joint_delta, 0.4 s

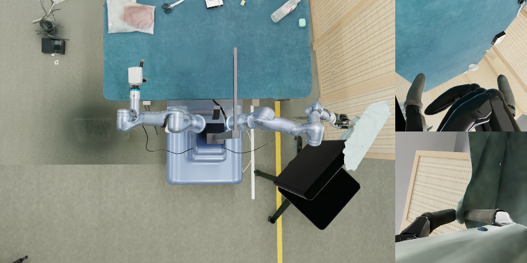R joints -41 -33 74 -111 43 58 110, -21 -765 375, -29 -83 48, -19 -44 -88, 8, tips 0 100 110, -14 113 139, -27 84 109, -35 83 78, -49 86 64. L joints -3 -61 -3 -94 89 88 -1, 320 411 205, 47 -67 -57, 85 18 50, 98, tips 30 66 140, 39 151 145, 49 71 98, 49 79 70, 61 81 55. Camera -123 196 1939, 4 -6 -100, -1 -100 6

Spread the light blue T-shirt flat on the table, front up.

R609577546585698445329492t500500500
